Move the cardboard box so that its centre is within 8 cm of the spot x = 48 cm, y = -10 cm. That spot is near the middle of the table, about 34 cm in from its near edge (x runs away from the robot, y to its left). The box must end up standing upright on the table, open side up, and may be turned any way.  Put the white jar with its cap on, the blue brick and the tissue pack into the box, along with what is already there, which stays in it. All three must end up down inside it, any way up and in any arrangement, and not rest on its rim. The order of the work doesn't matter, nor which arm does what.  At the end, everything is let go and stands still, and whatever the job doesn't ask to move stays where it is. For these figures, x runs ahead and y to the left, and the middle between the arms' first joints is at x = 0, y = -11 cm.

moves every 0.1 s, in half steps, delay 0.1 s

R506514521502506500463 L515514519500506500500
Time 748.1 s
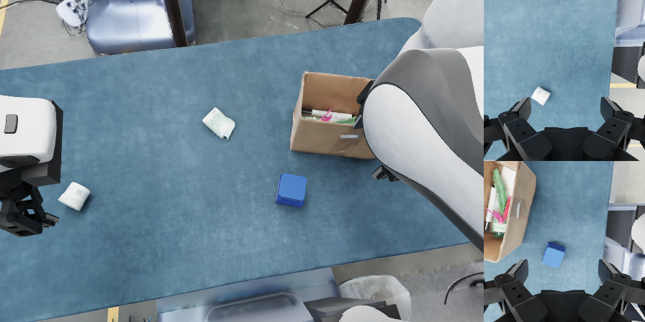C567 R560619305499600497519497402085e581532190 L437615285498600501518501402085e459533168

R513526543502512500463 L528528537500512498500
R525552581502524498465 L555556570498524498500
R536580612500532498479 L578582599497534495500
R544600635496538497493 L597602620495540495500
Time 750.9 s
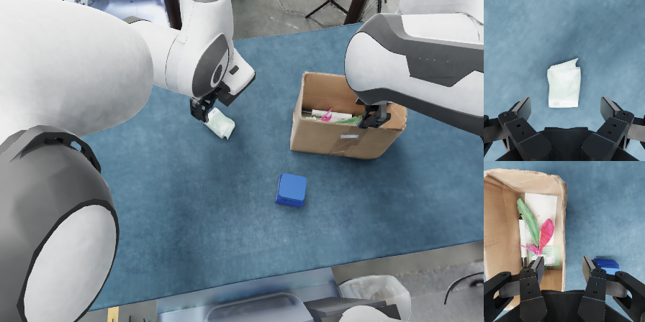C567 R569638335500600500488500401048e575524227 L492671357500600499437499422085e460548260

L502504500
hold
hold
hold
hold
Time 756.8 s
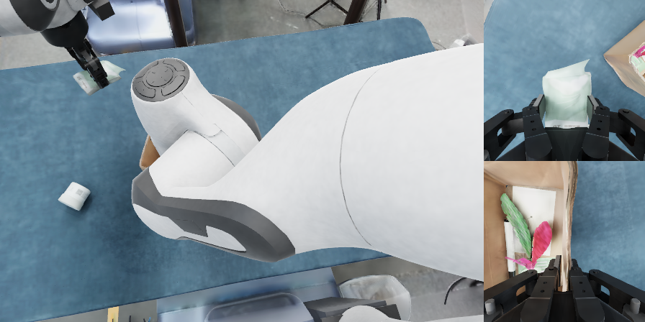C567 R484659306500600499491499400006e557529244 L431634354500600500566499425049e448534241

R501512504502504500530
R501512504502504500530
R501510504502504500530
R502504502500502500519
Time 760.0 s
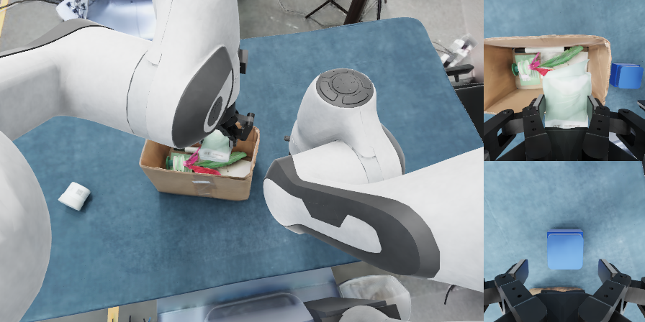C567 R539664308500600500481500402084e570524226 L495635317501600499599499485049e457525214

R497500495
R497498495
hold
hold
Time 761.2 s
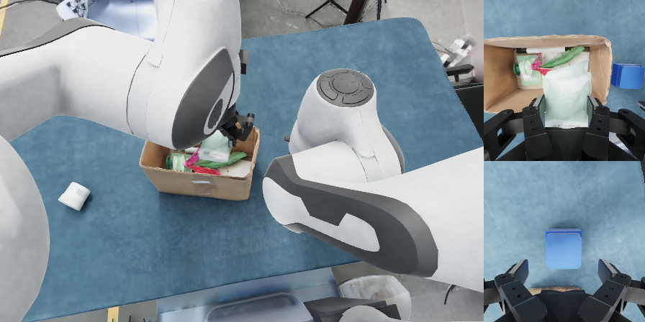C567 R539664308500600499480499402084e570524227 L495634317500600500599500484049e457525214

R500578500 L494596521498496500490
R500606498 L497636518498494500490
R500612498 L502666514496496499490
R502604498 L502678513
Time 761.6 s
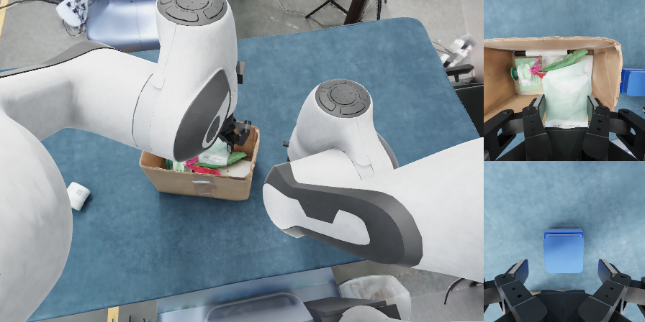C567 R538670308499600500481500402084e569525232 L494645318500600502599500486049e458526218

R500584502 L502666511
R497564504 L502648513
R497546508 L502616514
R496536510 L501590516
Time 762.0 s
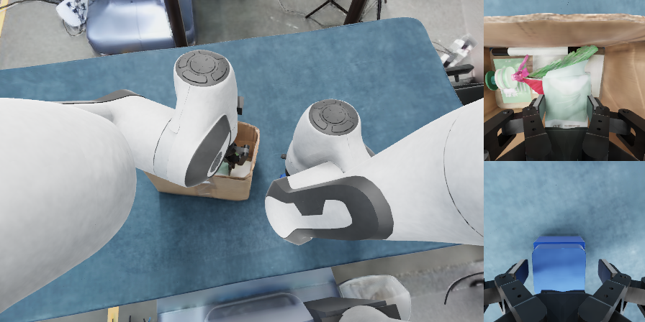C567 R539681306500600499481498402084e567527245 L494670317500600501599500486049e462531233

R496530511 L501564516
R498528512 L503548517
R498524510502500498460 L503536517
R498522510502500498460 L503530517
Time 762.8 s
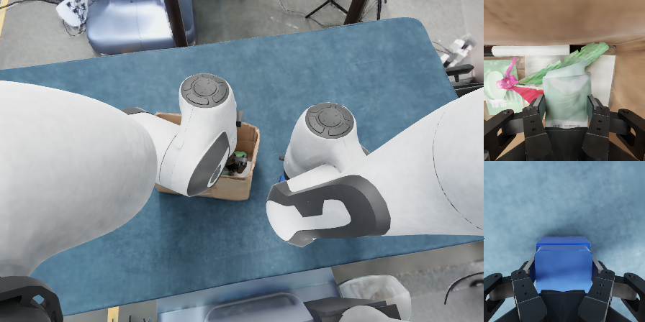C567 R539682307500600499481499402061e566528247 L494678317500600501599500486049e463534241

R497492508502500500460 L505518517498498500519
R497464508 L505514517498498500513
R497420506502488500490 L505486517
R500378502502476500490 L505460517
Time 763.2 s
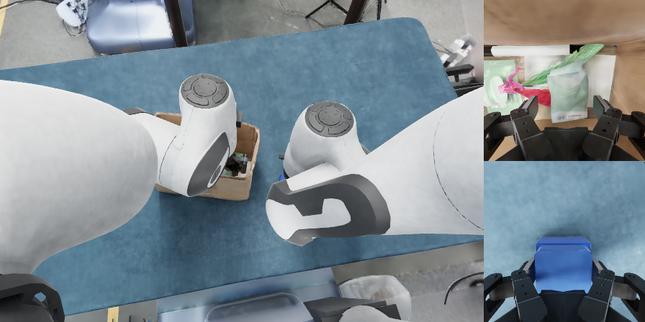C567 R539681307500600499481499402061e567527245 L494678317500600501599500486068e463534240

R500342500502456500490 L504410515
R501324494506440501490 L503364509
R500320490506430501490 L502326502
R499326484506424503490 L505306497
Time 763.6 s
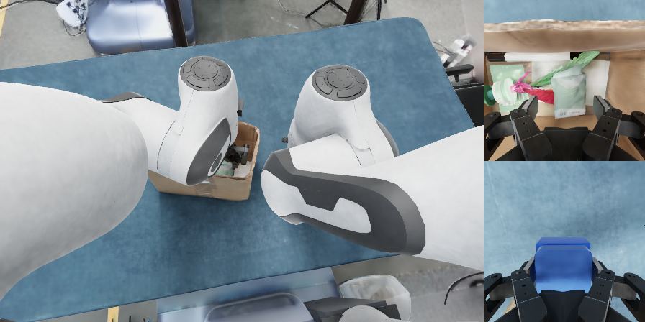C567 R539663310501600498503498400061e570525228 L494668320499600501599501486068e462531235

R493336485504424503490 L494308489
R486344489502422502490 L480320484495502495500
R464358500502422502490 L433370476495506495517
R443370511502422500490 L387416474493510493517
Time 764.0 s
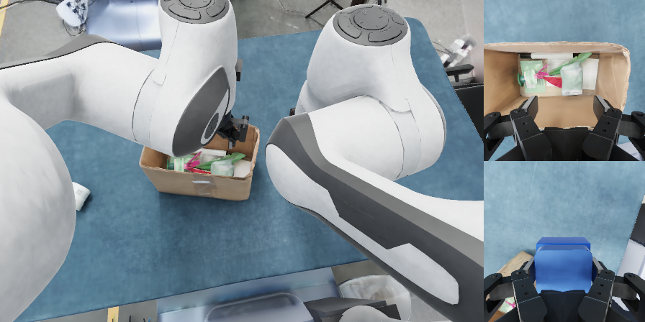C567 R536635309500600499546500411061e577526208 L491636319497600503599504486070e457526216

R414406526502420498490 L351472470493510493515
R393436534500420498490 L331510465491510492500
R379480544499420496490 L331532459491510492500
R369514553497420493490 L337538458493512493500
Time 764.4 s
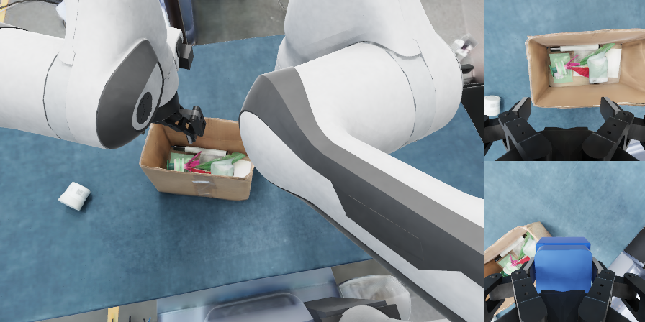C567 R522620312496600502577504436061e579526210 L466633316497600501598503482085e453524206

R366544560495420491490 L342534463497512493500
R363562566497420491490 L341530467501514494500
R380562563499430492490 L339530470503514496500
R397556555499440492490 L334532472502514498500
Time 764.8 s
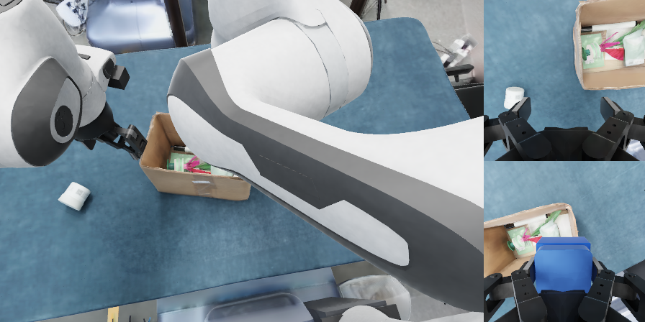C567 R503625317497600499596502471061e572525224 L441639311500600500597500476085e449524204

R434536541501462494490 L336548472500514500500
R465516528503478496490 L342564475500514500500
R486502520505488497490 L363596481500514502500
R498496512507492497490 L380628488498514502500
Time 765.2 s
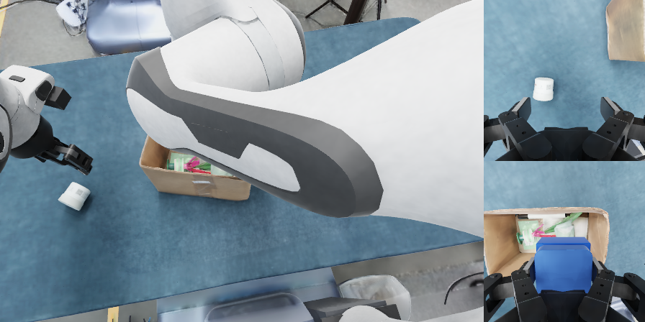C567 R495630321498600497599501484061e566525235 L418645306501600502596500471085e446525207

R500496510507494497490 L419632496496512501500
R501498508505494495490 L451624504494510501500
R499498504505496497490 L476586512494506499500
L489550514496504497500
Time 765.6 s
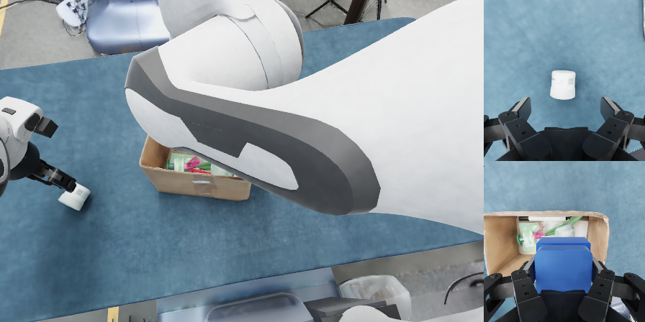C567 R495630322500600499599500487061e566525235 L408662303498600500594502466085e444526217

L493522517
L495504519
L495500519
L497502518
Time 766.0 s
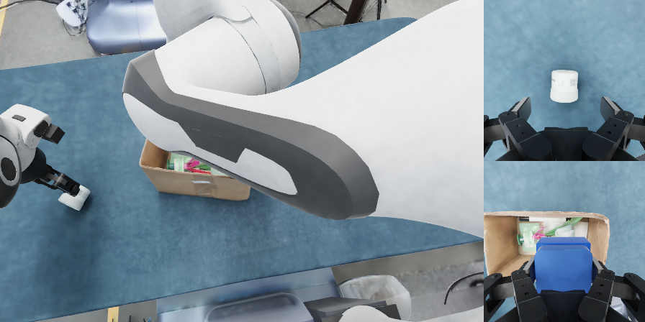C567 R495630322500600500599500488061e566525235 L408664304498600500594502465085e444527221

L496504513
L495508507
L494510501
L494508497
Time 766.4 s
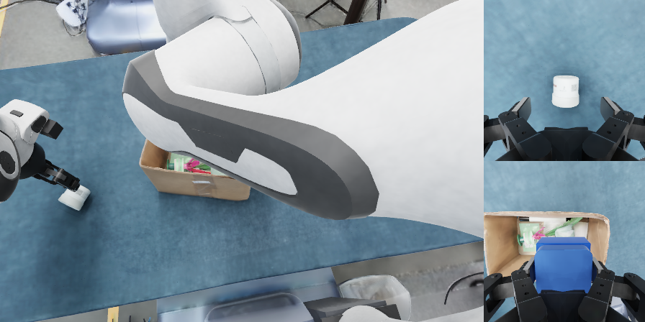C567 R495630322500600500599500488061e566525235 L407664306500600501594501465085e444527222

L498504498
hold
L502496498
L502496498
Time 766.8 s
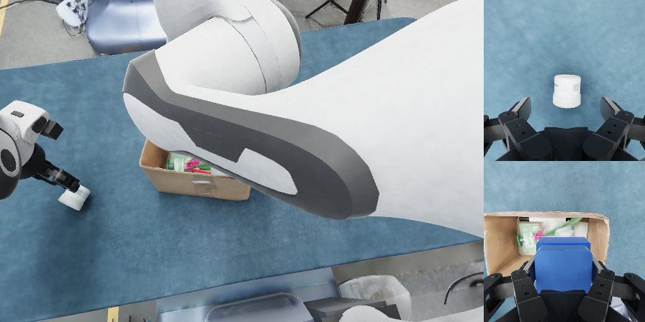C567 R495630322500600500599500487061e566525235 L407665305500600499594500465085e444527224

L502496498
L502496498
L502496498
L502496498
L502496498
L502496498
L502496498
L502496498
L502496498
L502496498
L502496498
L502498498
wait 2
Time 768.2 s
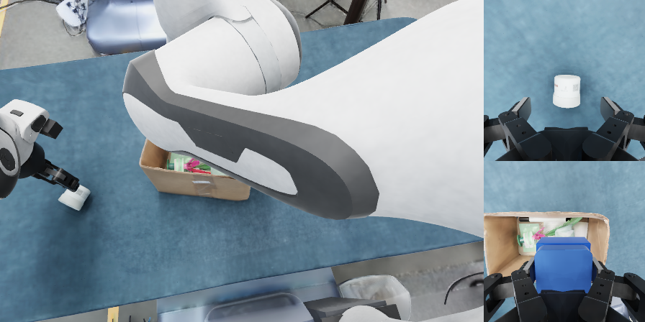C567 R495630322500600500599500487061e566525235 L407665306500600500594500465085e444527224

hold
L501502496
R500526500 L501528496500502500500
R500552500 L501552496500504500500
R500596500 L500584498500506500500
R498632500 L497610504502508502500
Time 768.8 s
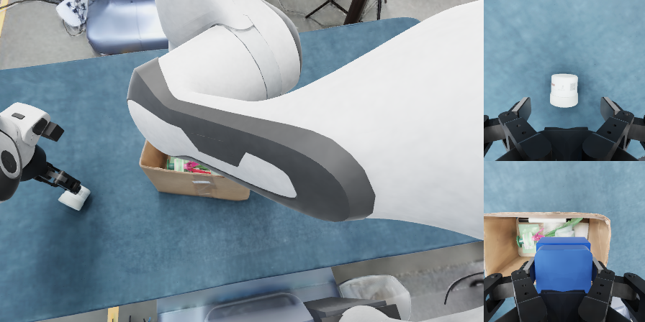C567 R495633322500600501599500487061e565526236 L408667304501600500594499465085e443528225

R498654500 L493612507499506504500
R496664501 L488606508499504504500
R493650503 L486584510
R493632505 L482564511
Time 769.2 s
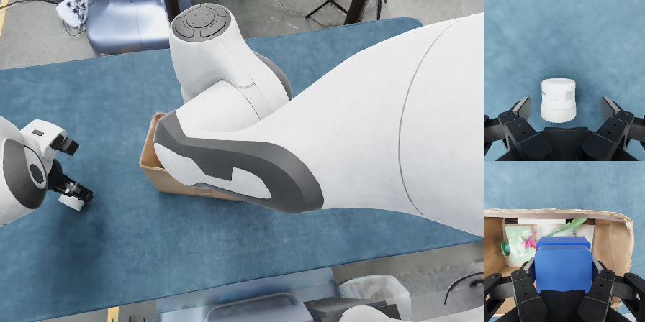C567 R495654322500600501599500487061e560528244 L410679303502600500593498463085e443531234

R493600507 L481546515
R495574507 L481534517
R495548507 L482528519
R496532510 L484526520
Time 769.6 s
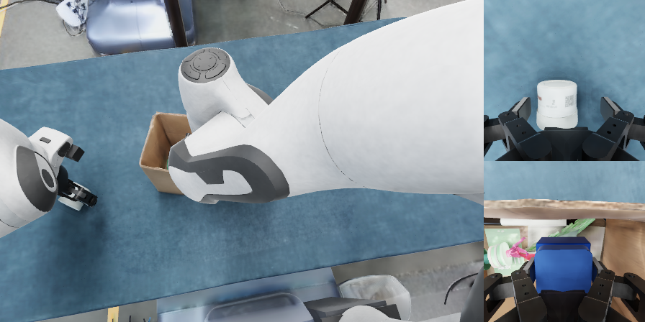C567 R495672321500600500599500488061e554533254 L409684302502600499593498463085e442533239

R496522510 L485524518501502504460
R496516510 L485524518501502504460
R496514510 L485522516501502504460
R497512508 L485522516499502504460
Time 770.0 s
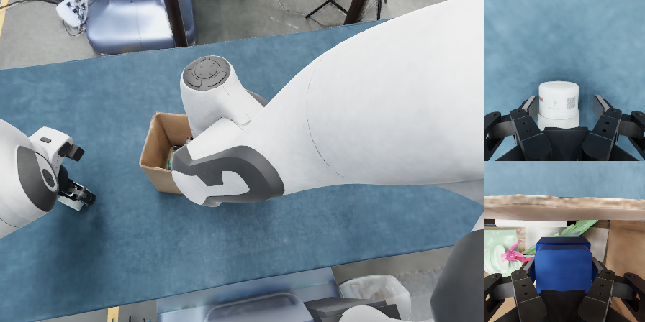C567 R495674321500600500599500488061e553534256 L408684304501600501593500463053e442533239

R497510508500504500515 L495526505498504502460
R497508508500504500515 L496524501496502501460e498514526
R497504508500502500515 L495498503496502501460
R497500508500502500510 L495472503496502501460
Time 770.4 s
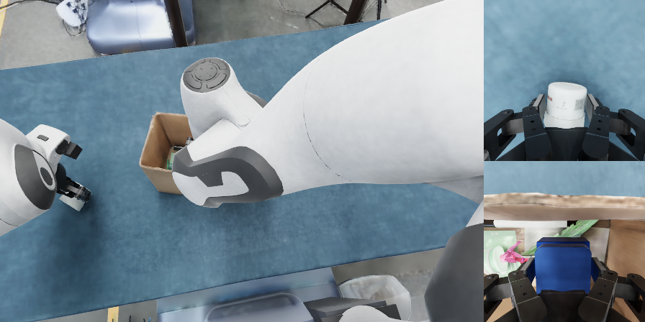C567 R495675321500600500599500487076e552534257 L408684304501600501593500463049e442533238

R497474508 L495420503497500504490
R497450508 L493368503499498506490
R497400508 L507326507502492511490
R499354504 L523302508506488513490
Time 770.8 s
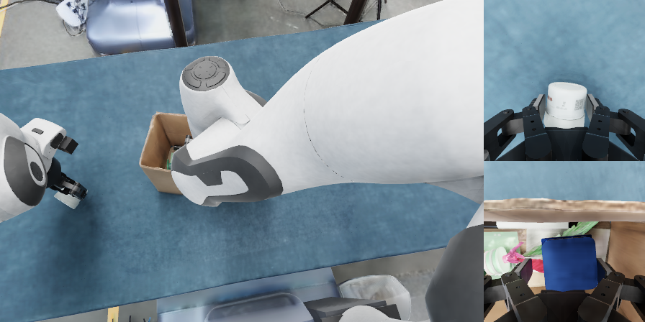C567 R494672322500600501599500487075e554533254 L407673305500600499593500463049e443530230

R504316499 L555308511508486514490
R507296493 L581326514507486515490
R541310487495500503509 L612362519507486517490
R576332485495498505509 L631392527505486519490
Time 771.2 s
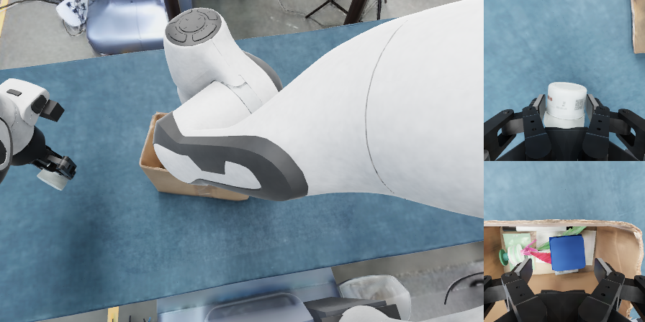C567 R495647325502600503599498486076e561528244 L418646308495600502595506470049e447525209

R620380486493498505509 L645426533503486519490
R652420490493498505500 L648448538503486519490
R671456487493500505500 L646464545503486521490
R676476481493498507500 L646472549503486521490
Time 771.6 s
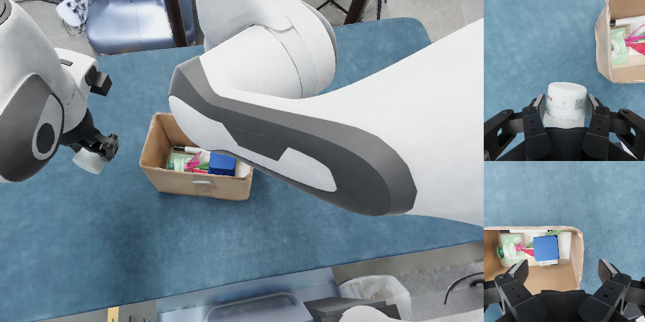C567 R514632327503600503599497485085e570525231 L443636312488599504597512477049e451524202

R674482477493498507500 L643476553503486521490
R671480474495498507500 L642480559501484520490
R666478476497498506500 L614488558501486518490
R664474477497496504500 L590494556501488516490
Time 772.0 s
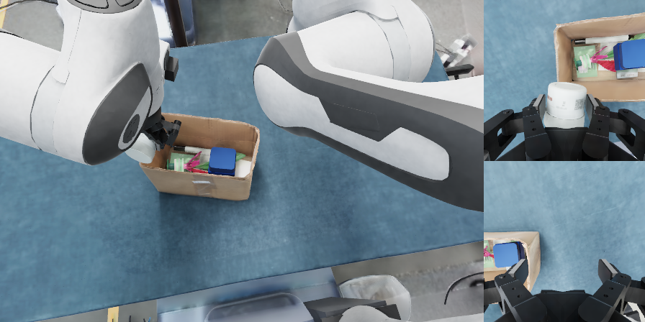C567 R537631328502600501599498484085e576524224 L464632316482598504597518483049e454524205

R636476479 L545500546500492512490
R609478478 L510502536500494510490
R563484478 L489500527501496508490
R530488479 L484498522503496509490
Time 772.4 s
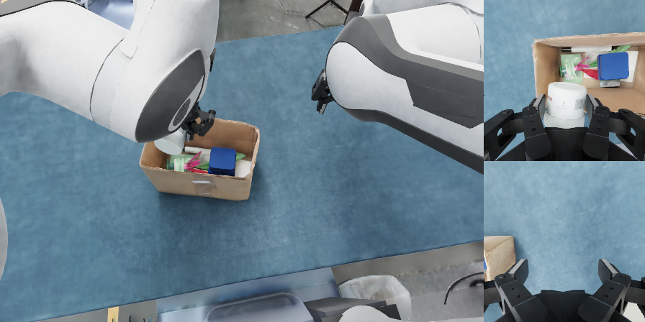C567 R559629328501600500599499484085e581525218 L475633320480598502597521485049e456525212

R510490477498494502500 L482496519503498509490
R504490478498494502500 L483494517503498509490
R503490480 L487496516501498506490
R503488480 L494500513
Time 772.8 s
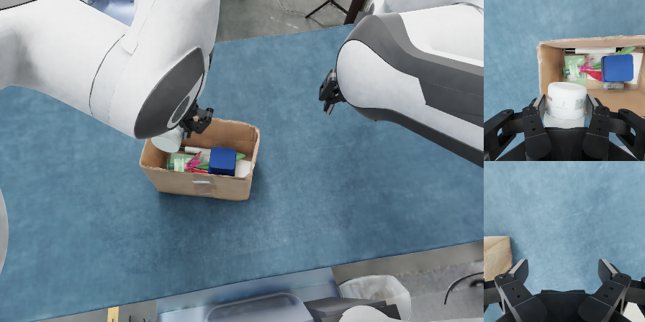C567 R560629328501600500599499484085e581525217 L473632321477597503596523486049e456525213

R503488482 L501502508
R502490486 L504504503
R502494490 L504502499
R499498496 L505500497
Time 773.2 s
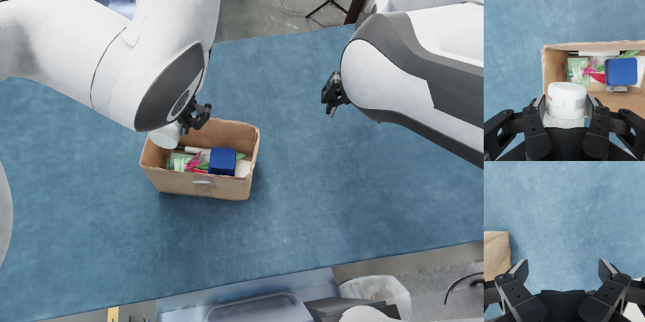C567 R561627326500600500599500487085e582525215 L472632323476597503596524487049e457525214

L503498496
R496504501 L500496498
R495504503 L498498498
R495504503 L498498498
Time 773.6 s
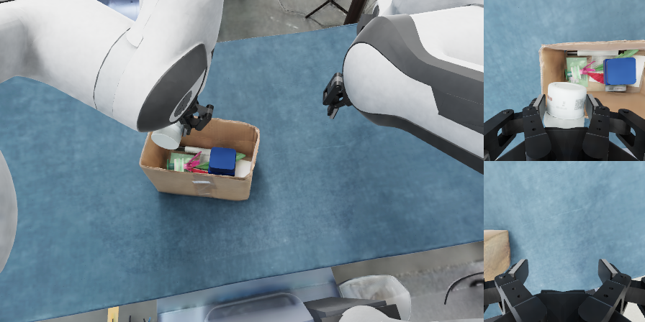C567 R561627325501600500599499487085e582525214 L473632323476597503596524486049e457525215

R497502506 L498498498
R497502506
R497502506
R497502506
R499502506
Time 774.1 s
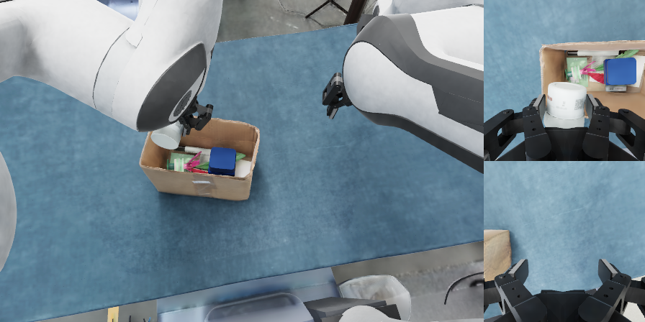C567 R560627325500600500599500486085e582525214 L473632323476597503596524486049e457525215

R499502506
R499502506
R499502506
R499502506
R499502506
R499502506
R499502506
R499500506
R499500504
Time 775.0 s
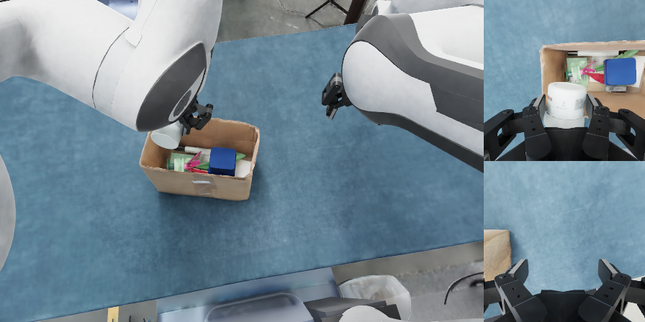C567 R560628325500600499599500486085e582525214 L473632323476597503596524487049e457525214

hold
hold
hold
hold
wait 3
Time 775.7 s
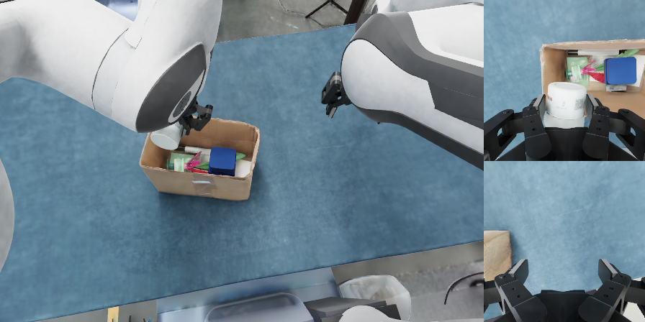C567 R560628326500600499599500486085e581525215 L473632322476597503596524487049e457525214

hold
L500524500
L500550500
L502592502
L503630509
L504658513
L503672517
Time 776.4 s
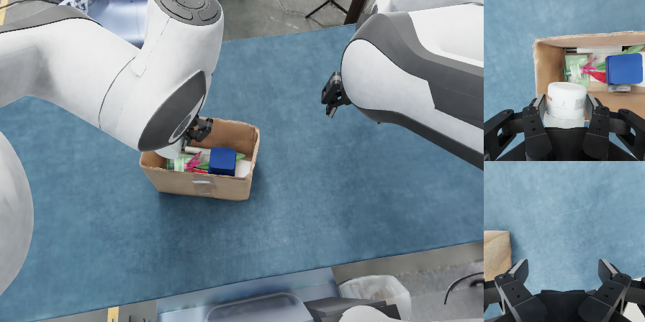C567 R560628326500600499599500486085e581525215 L472644320475597504596525485049e457526219

L503660521
L502642523
L502610525
L500586522
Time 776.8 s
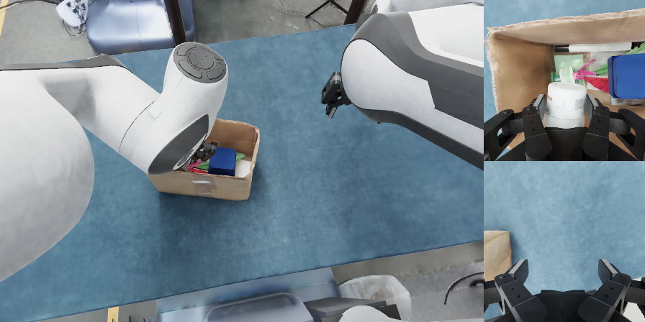C567 R560628326500600499599500486085e581525215 L473665320475597502596525485049e458529231

L500562522
L502548525502496498490
L502536525504496499490
L504532525
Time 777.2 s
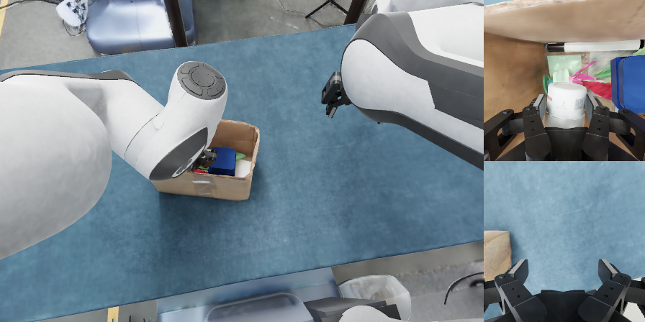C567 R560628326500600499599500486085e581525215 L472671319475597502596525485049e459532236

L504528525
L504528523
L505526521502496498514
L505526521500496498514
